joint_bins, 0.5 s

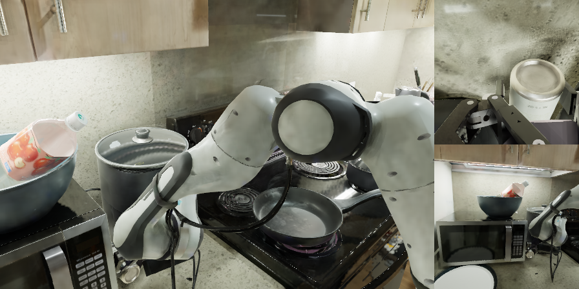R joints -10 35 15 -117 35 180 -20, 696 15 -23, 48 15 -87, 18 95 26, 61. Camera 138 440 619, 50 -78 -39, -84 -54 0

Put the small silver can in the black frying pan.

130 128 127 127 127 130 130 62
